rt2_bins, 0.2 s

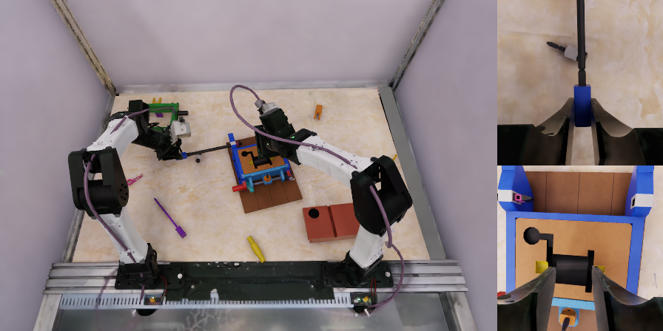R 379 -46 112, 62 29 -73, 30 -95 -12, 36. L 385 239 77, 17 -67 -72, -97 -24 -1, 16. Camera -159 -17 945, 49 3 -87, 0 -100 -3

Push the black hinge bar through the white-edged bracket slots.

0 128 128 128 128 128 128 148 128 125 128 127 128 129 255
